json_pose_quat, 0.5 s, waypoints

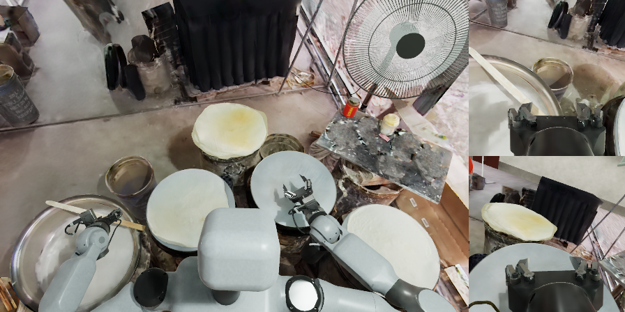R 479 -246 931, 88 26 -41, 40 -86 32, 76. L 334 528 852, 64 25 -73, 47 -88 11, 78. Camera -127 -36 2014, 55 3 -83, 4 -100 -1
{"right": {"position": [0.479, -0.246, 0.931], "rotation": [0.018, 0.795, 0.265, 0.545], "gripper": 0.076}, "left": {"position": [0.334, 0.528, 0.852], "rotation": [0.037, -0.896, -0.246, -0.369], "gripper": 0.078}}

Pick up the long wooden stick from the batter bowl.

{"right": {"position": [0.488, -0.212, 0.931], "rotation": [0.034, 0.780, 0.278, 0.560], "gripper": 0.075}, "left": {"position": [0.340, 0.543, 0.839], "rotation": [0.061, -0.883, -0.311, -0.345]}}
